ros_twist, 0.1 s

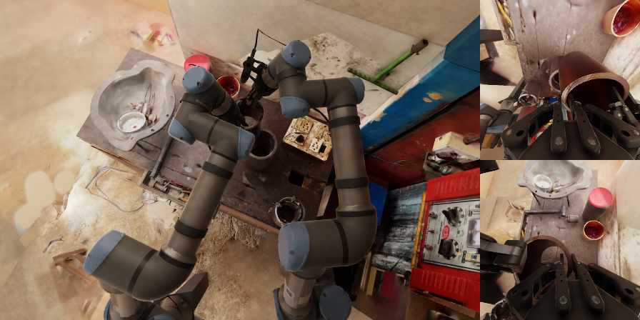R 748 -116 358, 11 39 -91, 90 -42 -7, 18. L 642 -81 361, -12 -39 -92, 90 -42 6, 18. Camera 291 -17 1248, 26 -4 -97, -15 -99 0

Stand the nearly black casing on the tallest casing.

right_twist: {linear: {x: -0.052, y: -0.039, z: -0.001}, angular: {x: 0.00, y: 0.00, z: 0.00}}
right_gripper: {position: 0.000}
left_twist: {linear: {x: -0.052, y: -0.040, z: 0.000}, angular: {x: 0.00, y: 0.00, z: 0.00}}
left_gripper: {position: 0.000}
